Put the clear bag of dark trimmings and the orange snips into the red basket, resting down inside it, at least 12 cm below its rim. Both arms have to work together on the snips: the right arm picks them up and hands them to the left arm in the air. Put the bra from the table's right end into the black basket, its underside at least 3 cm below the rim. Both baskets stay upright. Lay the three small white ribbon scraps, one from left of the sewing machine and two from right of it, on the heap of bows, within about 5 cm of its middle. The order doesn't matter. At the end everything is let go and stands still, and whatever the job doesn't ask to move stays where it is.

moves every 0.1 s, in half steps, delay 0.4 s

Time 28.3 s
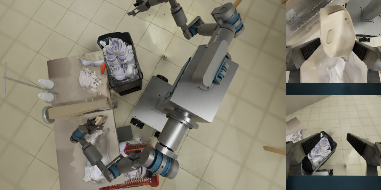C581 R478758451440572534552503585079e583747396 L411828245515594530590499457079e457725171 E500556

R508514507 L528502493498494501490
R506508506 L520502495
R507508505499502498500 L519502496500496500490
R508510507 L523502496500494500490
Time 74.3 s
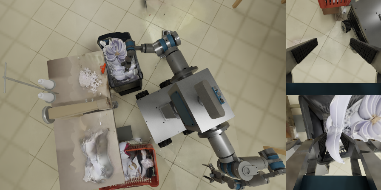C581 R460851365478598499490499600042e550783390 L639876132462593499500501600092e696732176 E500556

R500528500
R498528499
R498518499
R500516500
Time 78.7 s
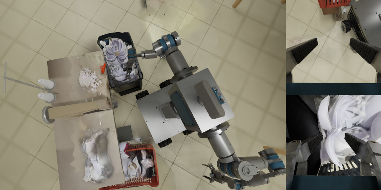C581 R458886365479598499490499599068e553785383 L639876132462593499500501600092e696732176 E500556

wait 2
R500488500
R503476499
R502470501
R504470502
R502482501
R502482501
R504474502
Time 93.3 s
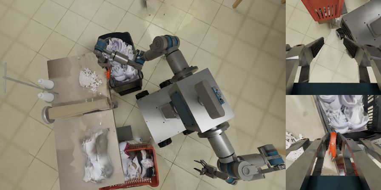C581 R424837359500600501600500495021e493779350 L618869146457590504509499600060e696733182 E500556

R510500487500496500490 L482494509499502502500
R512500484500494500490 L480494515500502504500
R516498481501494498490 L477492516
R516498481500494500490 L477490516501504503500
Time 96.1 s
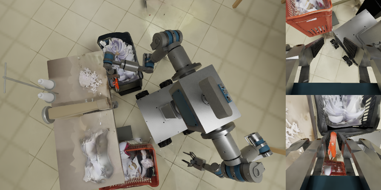C581 R441836336500600501598500519021e513774341 L590860166451586512521498598060e685742199 E500556

R515498483500494500490 L477490516
R510498487 L484492510
R509498486500496500490 L484492510501502503500
R512498484500494500490 L478492514
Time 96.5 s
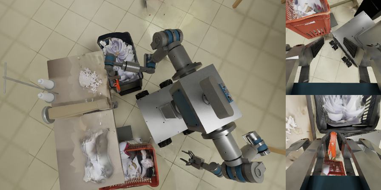C581 R444836333499600501597500522021e516773340 L586858169450586514522497597060e683743201 E500556

R516498481498494499490 L477490516502502501500e492498498
R516498481500494500490 L477488516e494496493
R509498486 L484492510499502502500
R509498486501496498490 L482492509499502502500
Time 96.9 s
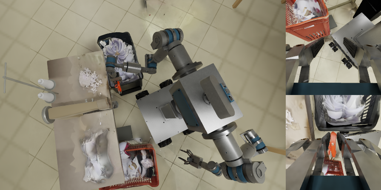C581 R446836330499600501597500525021e518772339 L583857171449585515524498597060e681744204 E500556

R512500484 L481492513501504503500
R514498480500496500490 L477490516
R514498480500494500490 L477492516e482504516
R509498486 L484494510500502500500
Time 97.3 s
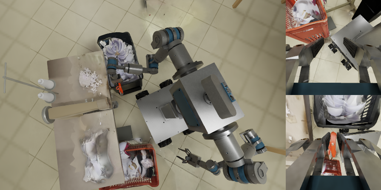C581 R449836326500600500596500529021e521770338 L578856174449584516525497597060e679744204 E500556

R509498486500496500490 L484492510501502503500
R510500483500494500490 L478490514
R513500482500494500490 L476490518501502503500
R511498481500494500490 L477490516
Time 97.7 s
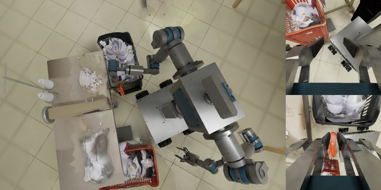C581 R451836322500600501595500532020e523769337 L574854177448584517527497596060e676745206 E500556

R509500486 L485494508500502500500e470512530
R509498486500496500490 L484492510500504500500e474508527
R510498483500496500490 L478490514
R512498479500494500490 L477490516501502503500
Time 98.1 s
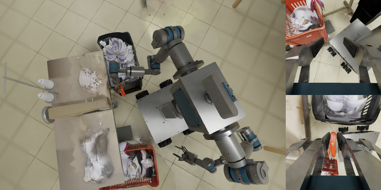C581 R453836319500600501594500535020e525768336 L571853180447583518528497596060e674745208 E500556

R512498479 L477490516
R509500486500496500490 L484494510501502503500
R509500486e504500506 L481492511
R510498483500496500490e504502506 L480492515499504502500e482508514
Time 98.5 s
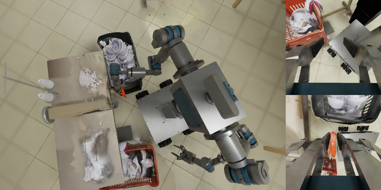C581 R455836315500600501592500539020e527766335 L566851183447583519530497595060e669747212 E500556

R509498480500494500490 L477490516
R512500479500494500490 L477490516502502501500
R507498486 L484492510e504502486
R507500486500496500490 L484494510501502503500e509500480
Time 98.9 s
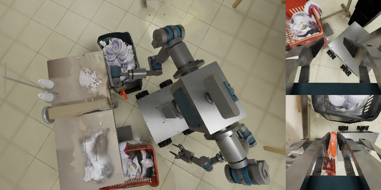C581 R457836312500600501591500541020e528766334 L563850185446582520531497595060e668747213 E500556

R509500482500494500490 L480492515
R509498480500494500490e501498507 L477490516499502502500
R510498478500494500490e498500508 L477490516499504502500e504502482
R506500487 L484494510e513502468
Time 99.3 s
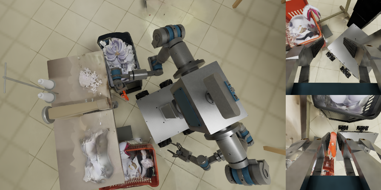C581 R459836308500600501590500545020e529765334 L558849189445581522533496594060e664748214 E500556

R507500486500496500490 L487494509
R509498482 L481492513502502501500
R510498478500496500490 L477490516501502503500e500506480
R508500477500494500490 L477490516501502503500e505506476
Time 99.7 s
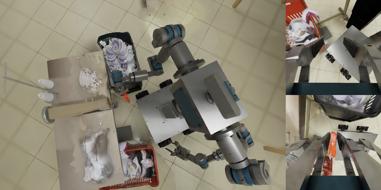C581 R461837304500600501587500549020e529765334 L554847192444580523535497594060e664749212 E500556

R505500485e497502507 L486494511
R505498485500496500490e495504511 L484494510499504502500
R506498483500494500490 L481492513
R508500479500494500490 L478490514501502503500e497508483
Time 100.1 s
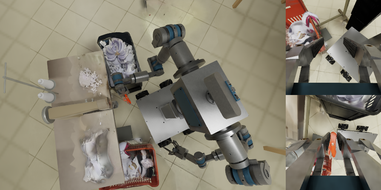C581 R463837300500600501586500551020e530764333 L549846195444579524536497593060e664749209 E500556

R508500479500494500490 L477490516e500508476
R505498485 L484494510
R505498485499496502490 L484492510499504502500
R507500481500496500490e496502505 L479492512
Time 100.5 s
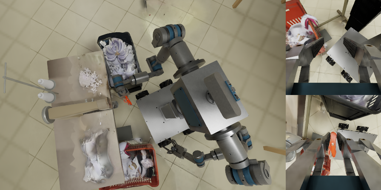C581 R464837297500600501584500554020e529764333 L546844198444578526538498592060e664751208 E500556

R508500477500494500490e489502504 L477490516501504503500
R506500478500494500490 L477490516e493510481
R505500485 L484494510e499508479
R505498485500496500490 L484494510499504502500
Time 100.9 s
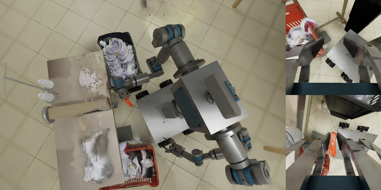C581 R465837293499600501582500557020e529764332 L542843200443578526539498592060e663752206 E500556

R505498480500494500490 L479492512
R506500478498494499490 L478490514501502503500
R505500476500494500490e490500502 L477490516
R503500484e489502506 L483494512e494508484
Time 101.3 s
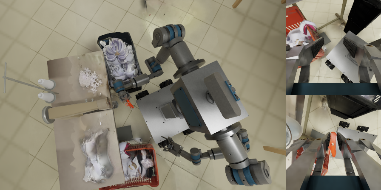C581 R467837289500600501581500559020e528764332 L538842203443577528541498591060e661753204 E500556

R502498486499496502490 L483494512500502500500e495508478
R505498480500496500490 L481492511499506502500
R506500478500496500490 L478490514
R505500476500494500490 L477492516501502503500
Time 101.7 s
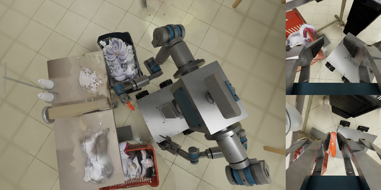C581 R468838284500600501578500563020e527764331 L534840206442576529543498590060e659755204 E500556

R503500484 L483494512
R503498484500496500490e487500505 L484492510499502502500
R505500480500496500490e487500505 L481492513499504502500e490510484
R501500478499494502490 L477492516e488512479
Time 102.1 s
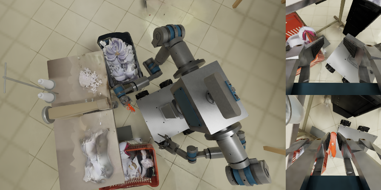C581 R469838280500600501576500565020e526763330 L530839208442575531545498589060e656757201 E500556

R504500478500494500490 L476492513501502503500
R503498484 L482492509
R503498484500496500490 L484494510501502503500
R503500479498496499490e488498501 L480494515
